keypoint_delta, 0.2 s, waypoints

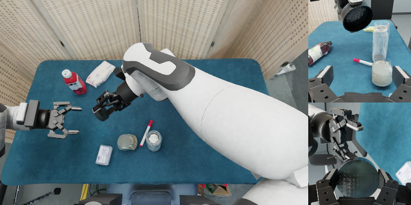R -196 598 219, -79 46 -41, 43 89 16, 59. L -305 650 197, 94 35 6, 5 3 -100, 85. Camera 870, 0 92 39, 100 0 0

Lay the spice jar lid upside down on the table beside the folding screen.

R488511523515487488466422471 L497476483518474535487475531
